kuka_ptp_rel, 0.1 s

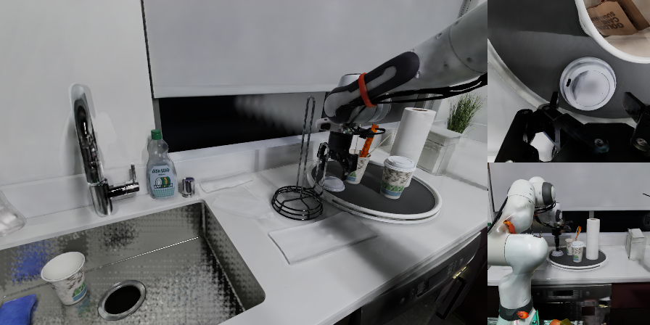R joints 0 43 -5 -81 4 125 -107, 728 -51 61, 0 0 -100, -98 -18 0, 88. Camera 131 538 441, 85 -34 -41, -36 -93 4

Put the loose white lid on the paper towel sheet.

PTP_REL {A1 0.21, A2 -0.45, A3 -0.26, A4 -0.67, A5 -0.06, A6 0.22, A7 0.54}
